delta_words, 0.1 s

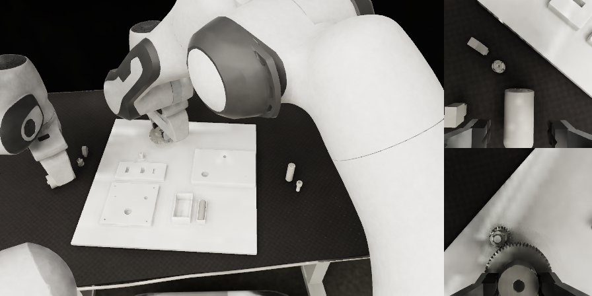R -150 678 708, -2 100 -1, 62 0 -78, 33. L -374 672 578, 1 100 0, 59 0 -81, 49. Camera 726, 0 73 69, 100 0 0

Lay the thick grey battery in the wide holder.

R right 1 down 2 near 1 tipaway 0 close 33 L down 10 tipaway 0 open 2
